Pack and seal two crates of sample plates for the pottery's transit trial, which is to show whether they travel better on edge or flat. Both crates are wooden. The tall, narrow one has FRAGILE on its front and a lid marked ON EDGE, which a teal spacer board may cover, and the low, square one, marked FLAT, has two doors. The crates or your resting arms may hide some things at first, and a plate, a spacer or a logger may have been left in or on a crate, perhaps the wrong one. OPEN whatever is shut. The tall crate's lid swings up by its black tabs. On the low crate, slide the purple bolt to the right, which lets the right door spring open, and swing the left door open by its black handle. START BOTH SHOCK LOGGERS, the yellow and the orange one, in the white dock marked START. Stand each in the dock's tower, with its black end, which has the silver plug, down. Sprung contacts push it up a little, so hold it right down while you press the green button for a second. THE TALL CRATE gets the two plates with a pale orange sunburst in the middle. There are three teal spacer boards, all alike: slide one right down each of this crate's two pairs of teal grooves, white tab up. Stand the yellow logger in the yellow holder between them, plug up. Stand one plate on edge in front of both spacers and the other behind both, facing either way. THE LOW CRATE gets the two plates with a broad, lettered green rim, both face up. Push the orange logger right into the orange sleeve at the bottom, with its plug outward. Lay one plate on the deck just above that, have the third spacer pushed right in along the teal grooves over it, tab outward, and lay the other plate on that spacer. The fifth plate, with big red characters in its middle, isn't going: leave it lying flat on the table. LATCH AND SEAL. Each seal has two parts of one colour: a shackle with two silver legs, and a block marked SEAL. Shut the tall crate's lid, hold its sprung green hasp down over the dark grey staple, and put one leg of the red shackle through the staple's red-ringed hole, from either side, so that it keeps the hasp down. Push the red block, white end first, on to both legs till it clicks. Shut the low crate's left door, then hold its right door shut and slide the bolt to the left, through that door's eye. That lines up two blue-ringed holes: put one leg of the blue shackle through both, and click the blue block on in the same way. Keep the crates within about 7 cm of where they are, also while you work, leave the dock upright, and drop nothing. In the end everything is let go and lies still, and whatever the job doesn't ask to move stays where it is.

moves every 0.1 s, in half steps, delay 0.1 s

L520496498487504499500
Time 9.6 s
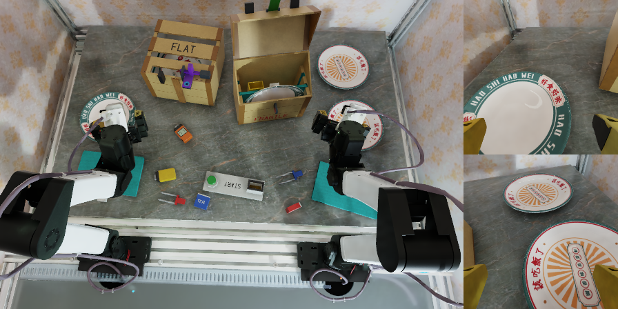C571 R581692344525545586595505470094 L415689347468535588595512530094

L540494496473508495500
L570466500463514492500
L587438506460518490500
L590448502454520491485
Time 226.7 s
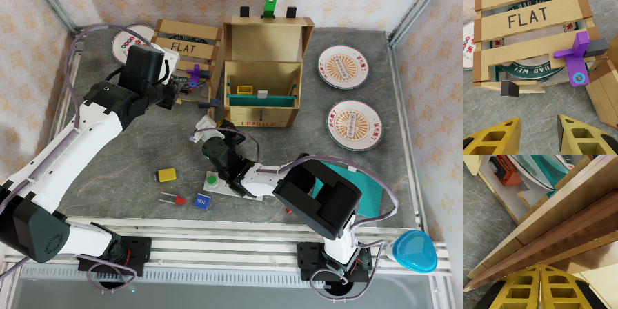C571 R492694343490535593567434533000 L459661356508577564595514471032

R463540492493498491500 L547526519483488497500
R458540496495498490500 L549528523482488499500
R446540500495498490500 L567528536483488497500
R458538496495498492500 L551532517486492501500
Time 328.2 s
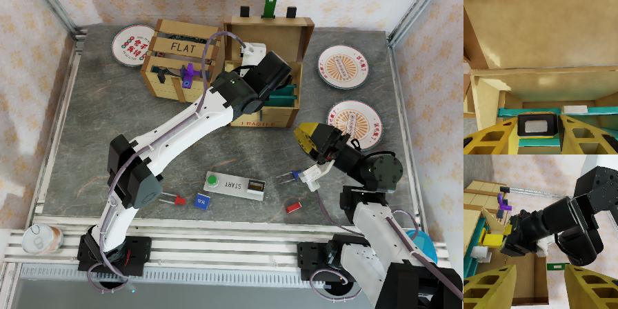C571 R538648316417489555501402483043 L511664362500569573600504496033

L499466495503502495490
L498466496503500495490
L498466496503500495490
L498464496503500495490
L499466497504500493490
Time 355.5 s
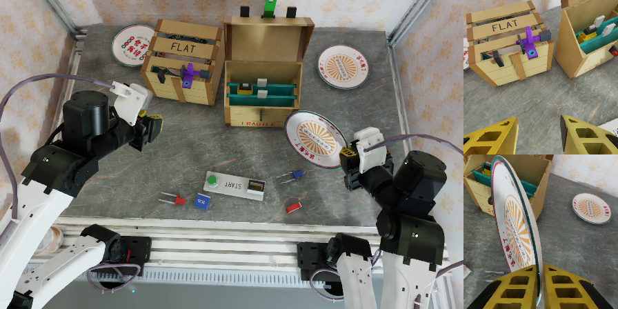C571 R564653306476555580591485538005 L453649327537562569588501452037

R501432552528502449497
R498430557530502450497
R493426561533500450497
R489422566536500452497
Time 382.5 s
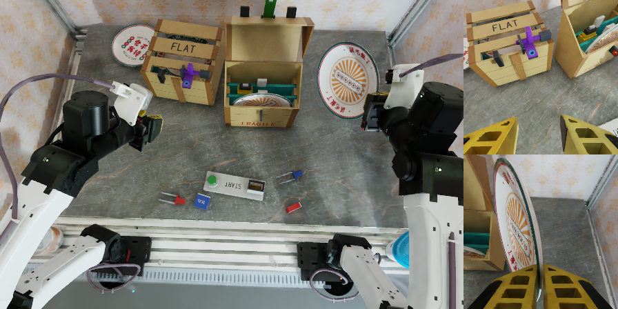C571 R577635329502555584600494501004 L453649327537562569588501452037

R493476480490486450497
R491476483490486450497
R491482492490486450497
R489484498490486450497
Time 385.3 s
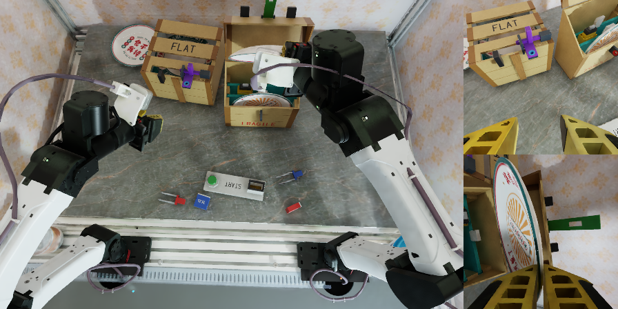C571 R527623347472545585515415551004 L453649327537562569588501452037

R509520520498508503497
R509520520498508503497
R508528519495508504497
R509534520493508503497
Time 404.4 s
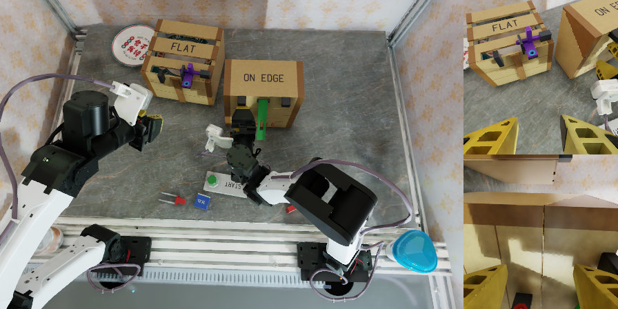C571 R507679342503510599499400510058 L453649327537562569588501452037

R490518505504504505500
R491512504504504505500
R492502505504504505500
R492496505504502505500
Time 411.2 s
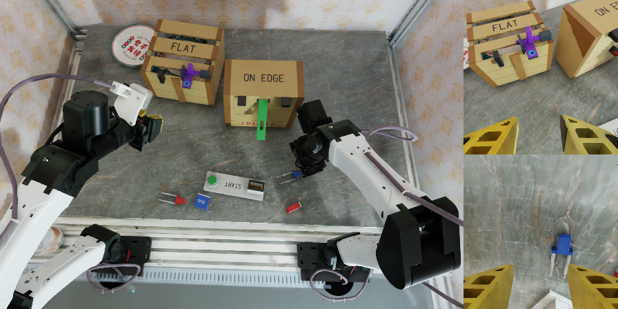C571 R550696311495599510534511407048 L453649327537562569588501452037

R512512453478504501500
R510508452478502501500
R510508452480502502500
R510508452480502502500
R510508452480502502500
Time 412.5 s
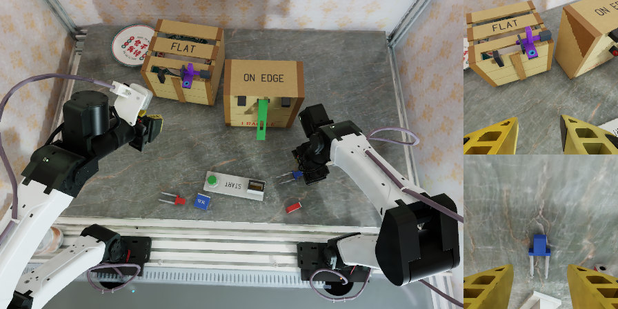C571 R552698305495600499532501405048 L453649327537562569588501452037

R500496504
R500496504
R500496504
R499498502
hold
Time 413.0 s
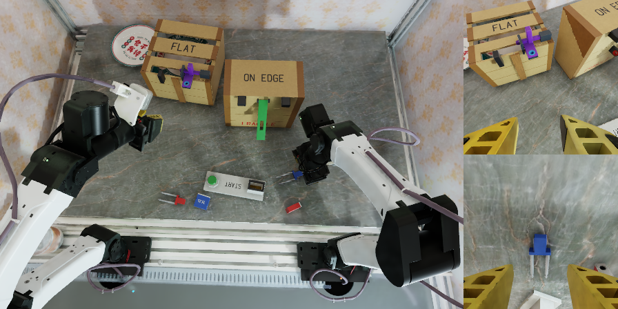C571 R552698305495600500532501405048 L453649327537562569588501452037

hold
hold
hold
R492520505503500499500
R489534507506500501500
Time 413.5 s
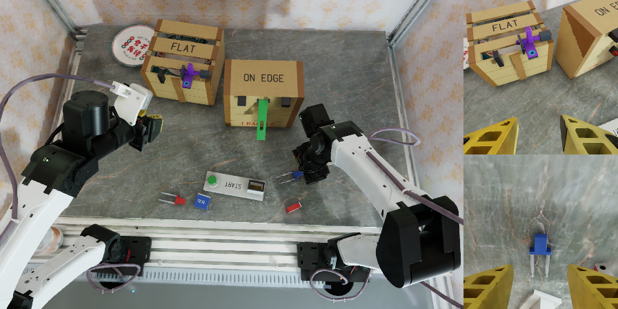C571 R552698305495600500532502405048 L453649327537562569588501452037

R484544511508500502500
R483532520510500503500
R481528524510500503500
R485530521508500502500
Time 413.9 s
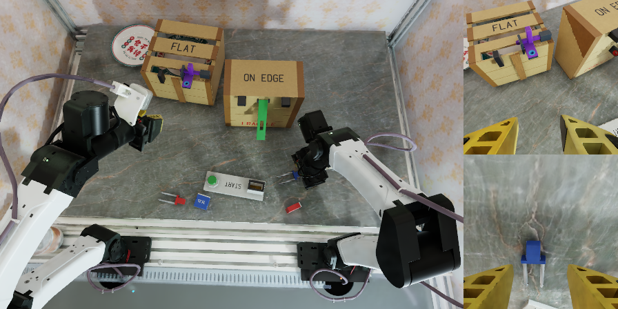C571 R552702304494600501532503405048 L453649327537562569588501452037

R487534513
R488534512
R487532513
R490530513500502500500
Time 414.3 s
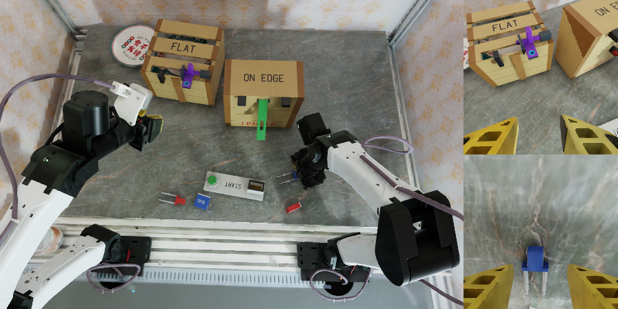C571 R551705304494600502532504405048 L453649327537562569588501452037

R495528509497504498500
R497524510
R497518510
R494514510
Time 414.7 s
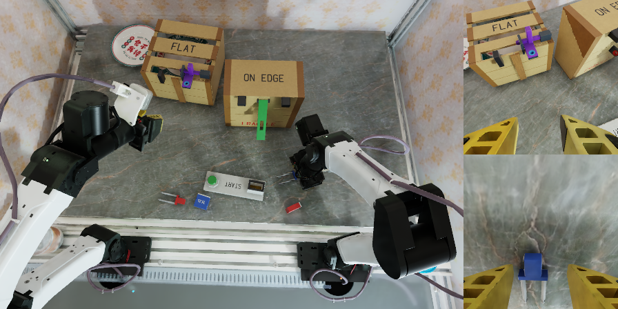C571 R551708303495600500531501405048 L453649327537562569588501452037

R494512510
R494512510
R494512510
R495510509
R496506507
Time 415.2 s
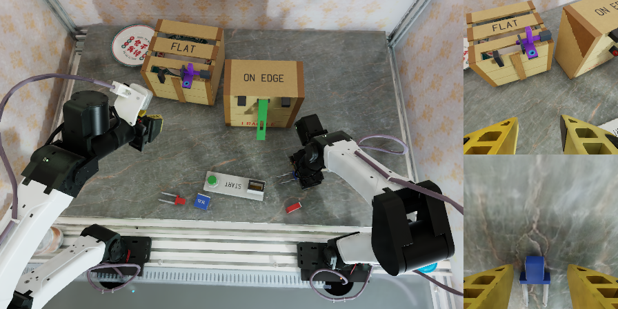C571 R551709304495600500530501405048 L453649327537562569588501452037

R497502505
R496502502
hold
hold
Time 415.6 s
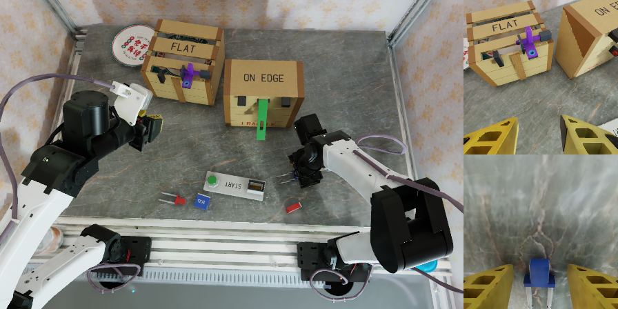C571 R551710305495600501530502405048 L453649327537562569588501452037

hold
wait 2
R503504499 L508490519501508491500
R506506501500498496500 L515478537501516482500
R506506501500498496460 L511490551493524473500
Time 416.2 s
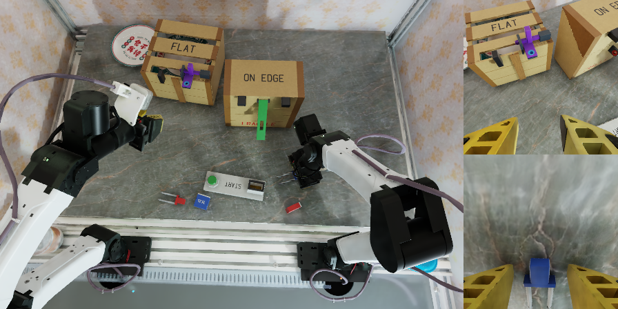C571 R551710305495600500530502405048 L453650328538563568587500451037

R506506501500498496460 L507494558489530468500
R508474498501500498473 L504506547486532466500
R511442497500502500486 L507512535483532466500
R512426496500504500486 L510508522485530470500
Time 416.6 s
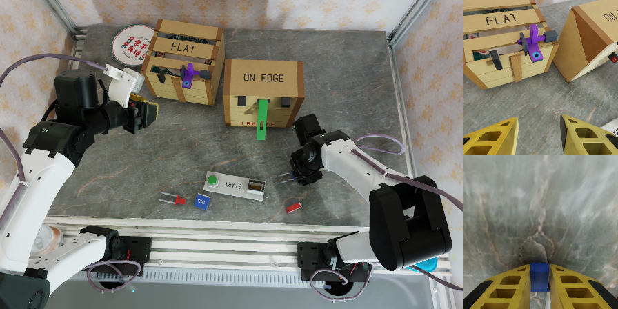C571 R551710305495600500530501405015 L450654338549564559584483448037

R502404508510496492486 L508506526485528470500
R497396517518490485490 L503508530484528469500
R499412513517490480490 L502510524483524474500
R495412516522486476490 L499516521480524472500
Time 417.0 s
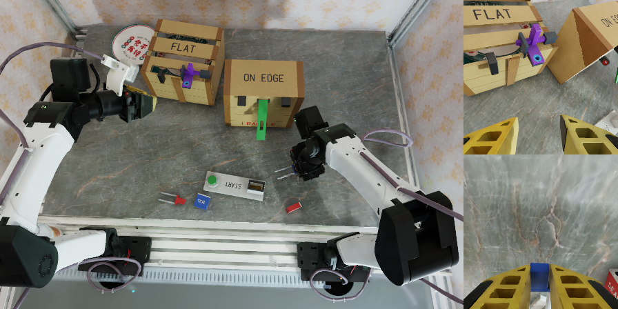C571 R549699307496600505533507406015 L448658345561562549576468444037

R495412520524486472490 L500516516478524470500
R496414523524486475490 L497514517478522470500
R488414532526484472490 L495522520474522466500
R483418536527482467490 L494526522471524464500
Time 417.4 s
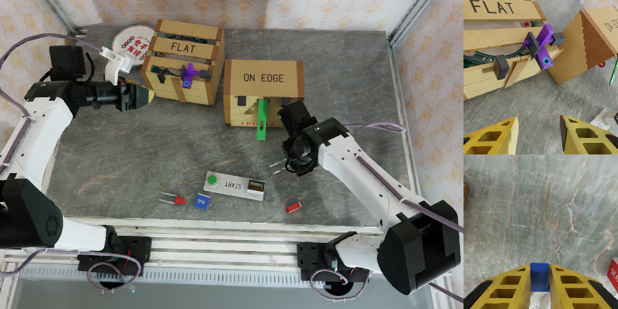C571 R543689311503599515543512411015 L445662351571559539569455443037

R473416537531480465490 L491530527470524461500
R471420541532482463490 L487530525467522462500
R489440531525488466490 L495518509473518467500
R489438533525488466490 L498510503478514470500
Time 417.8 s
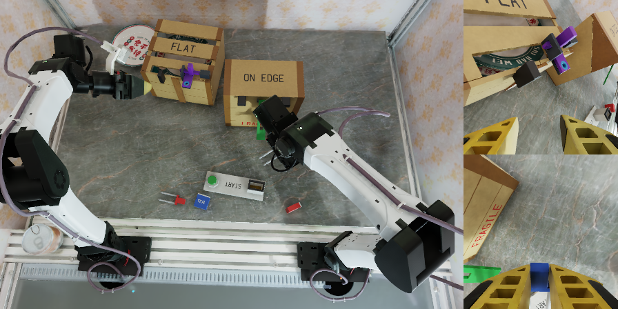C571 R534679316511595531556520420015 L442669360580554526558441444037

R486434536529484464490 L500506504482512473500
R485438533526486469490 L500502504485510475500
R477436535527484467490 L499504497485506479500
R476436539529482464490 L503498483485504482500
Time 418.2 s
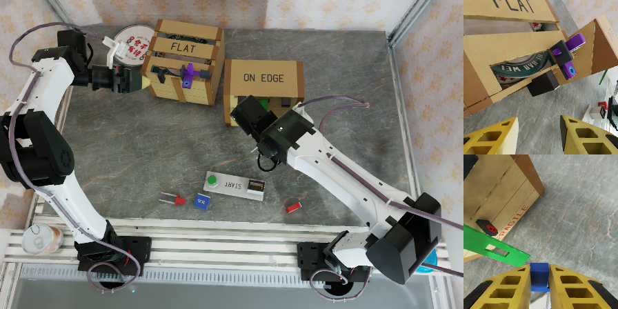C571 R528672320517589542565522427015 L441671364584550520552436444037

R483442536525484466490 L506492483489502484500
R474440536529482464490 L504492486489502484500
R471436541530484462490 L504492486490502485500
R475442538528486465490 L504492486490502485500
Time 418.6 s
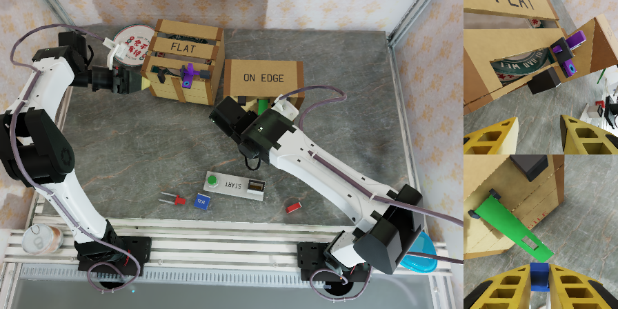C571 R520667324523582553573521436015 L441671364585549519550434444037

R469442540531486465490 L502496489491502488500
R470438543533486461490 L502498492492500490500
R475442538530488466490 L503500495494500494500
R466440540531488467490 L502500497
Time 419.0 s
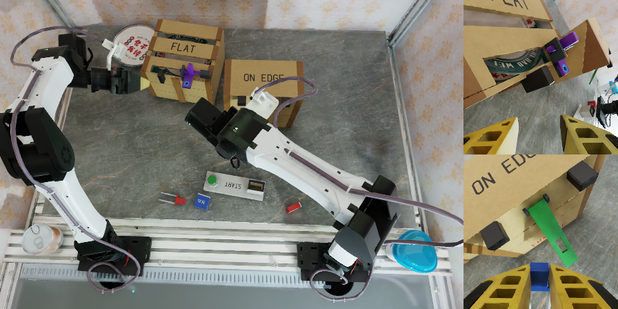C571 R511662329526572564581519444015 L441671363588545517546430446037

R463440546535490470490
R456436550535490472490
R449438551537490469490
R442434554540490468490
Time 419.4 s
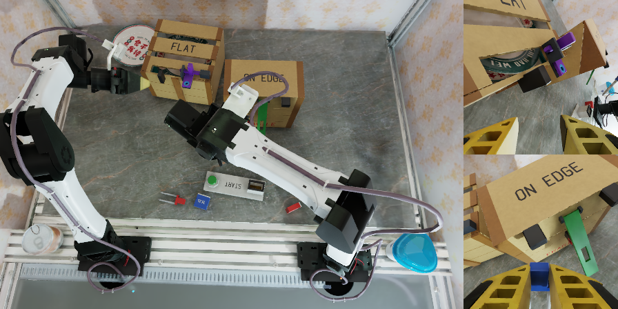C571 R503658333529562573587515452015 L441670362588544516546429447037

R452438548538492472490
R451438550538492472490
R449434553541492471490
R449434553539494474490
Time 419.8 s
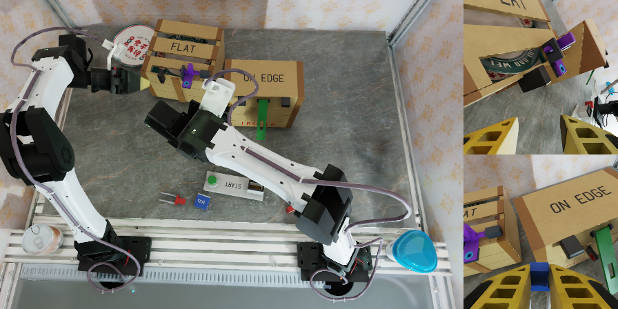C571 R493655339530549582591509460015 L441670362588544516546429447037

R445432556539496477490
R440430557539496477490
R442428558540498480490
R448428567541500483490
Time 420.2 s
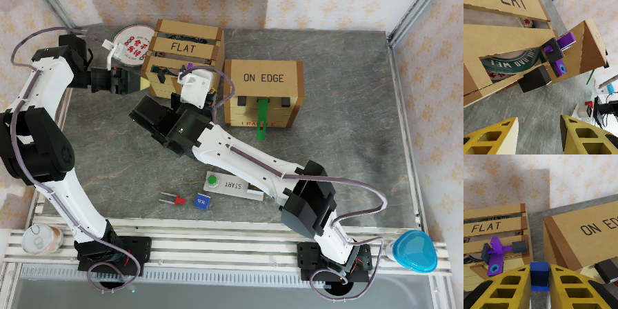C571 R484651346529535589595504468015 L441670362588544516546429447037

R455426575542504485490
R463424581540506487490
R468440576535506493490
R481454570530508497490
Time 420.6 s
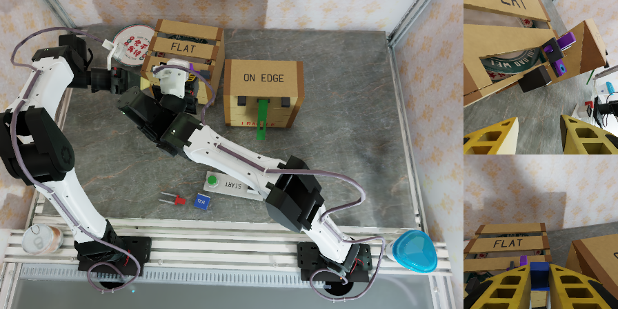C571 R473648355526520595597499474015 L441670362588544516546429447037

R492462560525508501490
R501474538520508502490 L500500496
R505480519513506505490 L501498494
R508484510510506506490 L502496492
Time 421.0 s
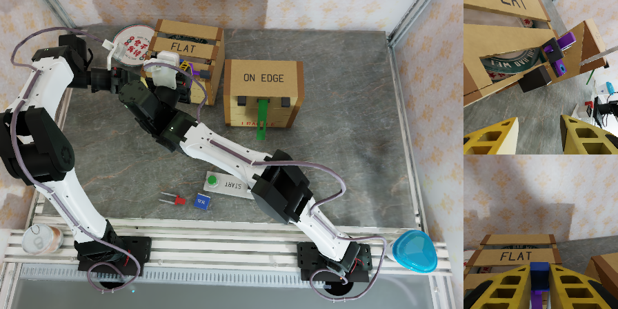C571 R469649362525511596597497475015 L441670362588544516546428447037

R510494506509506505490 L501494491
R510502503505506503490 L501490491
R511508502503506502490 L501488491
R509508501503506502490 L502486489
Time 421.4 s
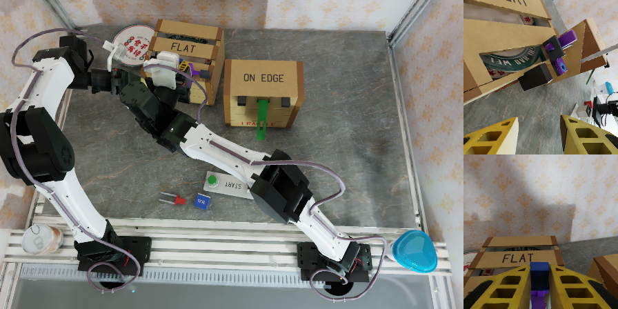C571 R469649362525510596597498475015 L441671362588544516545428448037

R509512501503504502490 L502482489
R508506502505504503490 L502482489
R510498503507506504490 L501480491
R509488505506506506490 L501480491
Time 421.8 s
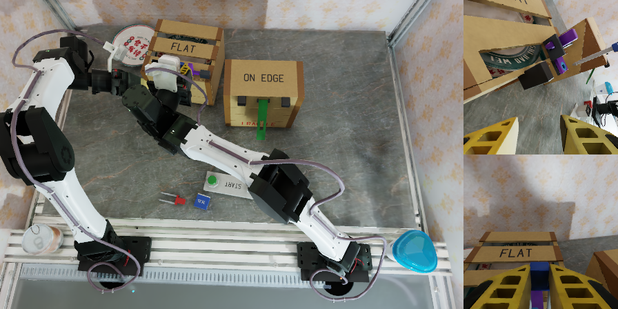C571 R469652362525511596597497475015 L441671362588544516545427448037

R510488506506506506490 L501480491505500503500
R510490506505506503490 L501480491505500503500
R510490506505506503490 L501480491
R510490503505506503490 L501478494506500501500
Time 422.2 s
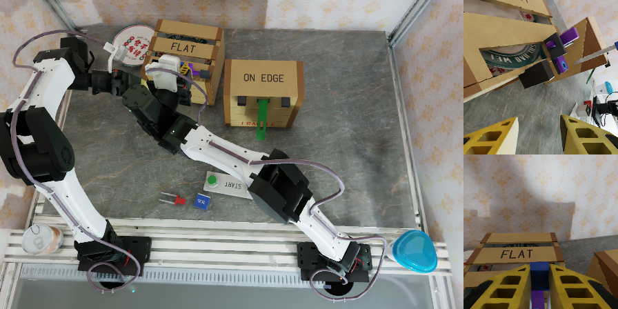C571 R469651362525510596597498475015 L441672361588545515546427449037

R506494501 L500478496506500501500
R504496500 L502484497
L501494498
hold
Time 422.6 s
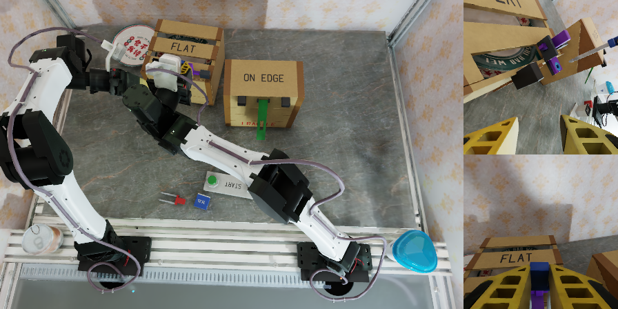C571 R469650362527509596596500473015 L441669360588545517546429447037

L502504501
R499504502 L500504500
hold
hold
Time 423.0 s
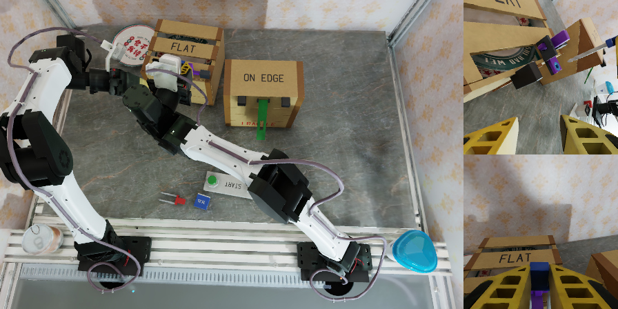C571 R470651362527508596596500473015 L441669360588545517546429447037

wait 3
R502504501498498499490
R502510501
R503514502497500498490
R503520502
R505526503496500495490
R505528503494500494490
R505528503494500494490
R505526503494500494490
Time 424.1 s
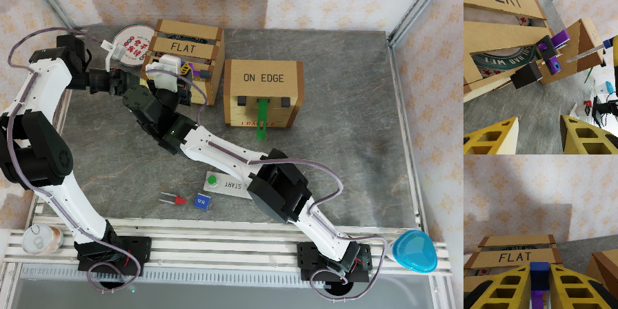C571 R469651362527509596596499473015 L441669360588545517546429447037

R505524503494500494490
R505524503496500495490
R505522503496500495490
R505518503496500495490
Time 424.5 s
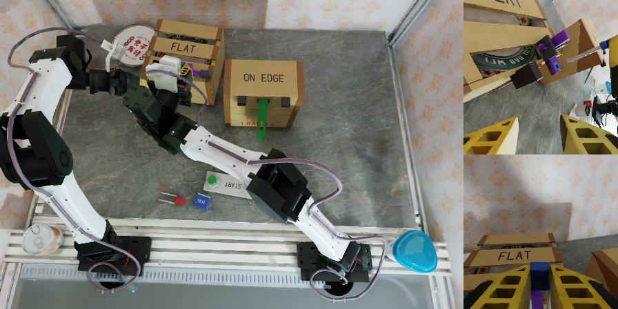C571 R470653362527509596596498473015 L441669360588545517546429447037

R502510501
hold
hold
hold
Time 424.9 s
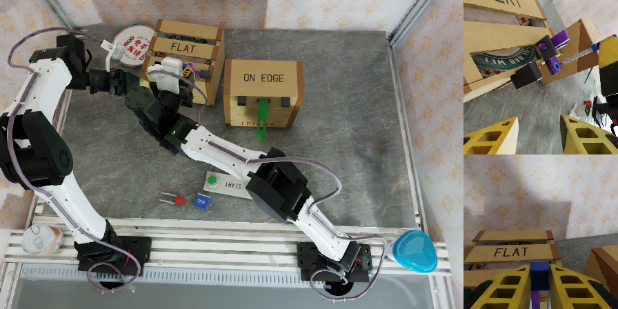C571 R470655363528510595596496472015 L441669360588545517546429447037

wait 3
R497506501
R497514501499498497490
R496514502
R495514501
R493512503500498500490
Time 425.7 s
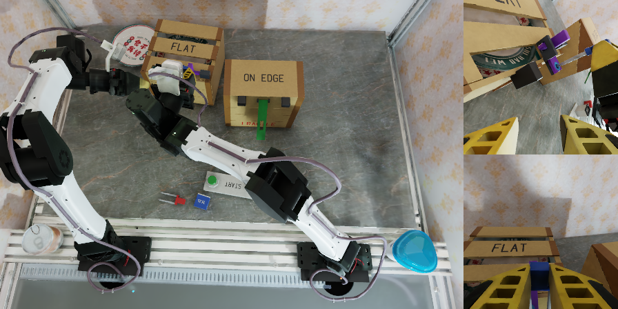C571 R471657362528511595596494473015 L441669360588545517546429447037

R493512503
R493516503498500499490
R493520503
R493518503
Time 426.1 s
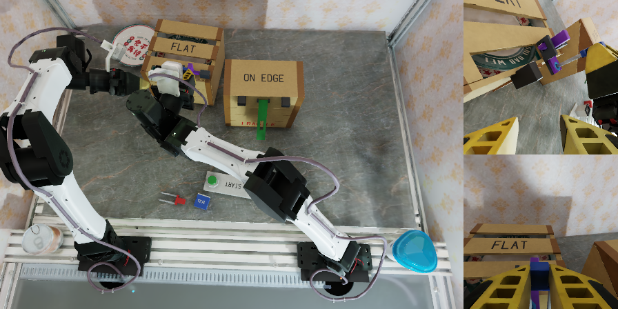C571 R470659363528511595596492473015 L441669360588545517546429447037

R495508504
R496498502
R496492502
R496492502
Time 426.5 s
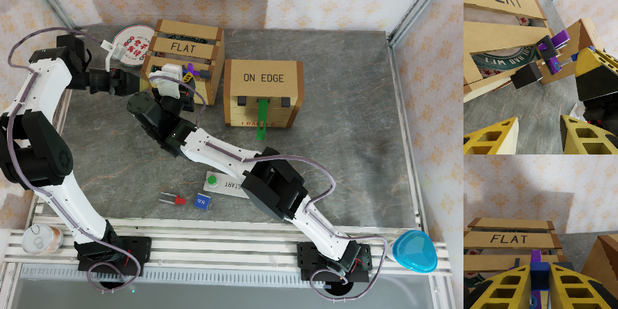C571 R470662363528512595596491473015 L441669360588545517546429447037

R496492502
R496492502
R496492502
R496490502
R497490501
R497490501
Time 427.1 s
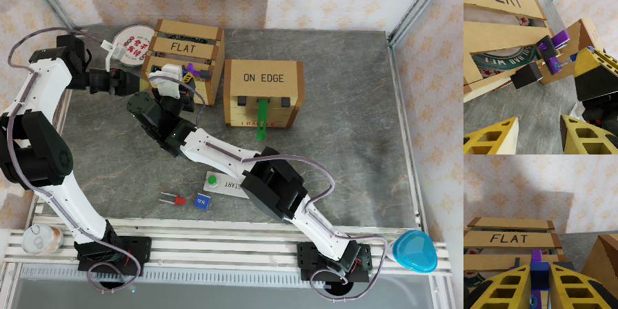C571 R470662363528512595596491473015 L441669360588545517546429447037

R497490501
R497490501
R497490501
R497492501
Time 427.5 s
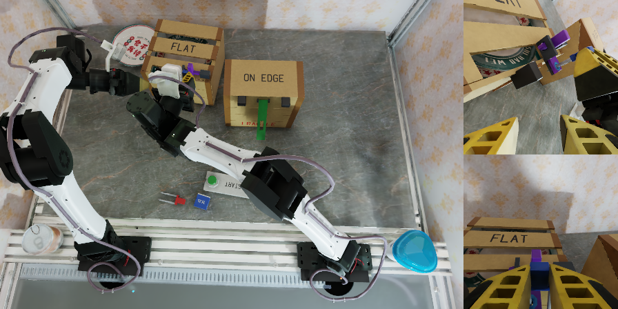C571 R470662363528512595596490473015 L441669360588545517546429447037

R497492501
R497490501
R497492501
R497492501
R497494501
R497494501
R497494501
R497494501
R499494502
R501472498510498515490
R502452497516496528490
R505466496516494531490
R504480498514492532490
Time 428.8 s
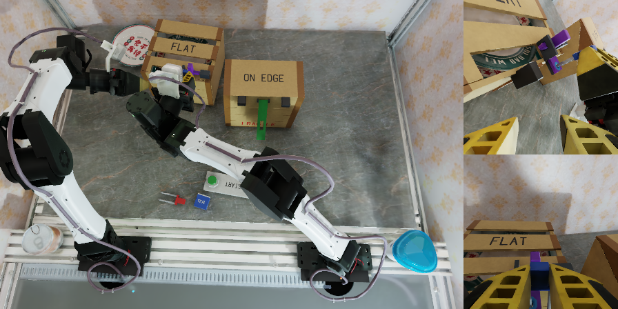C571 R470661363530510595595494471015 L441669360588545517546429447037

R502500497510490527490
R501520498505490519490
R500520500502488515490
R496516502499488509490
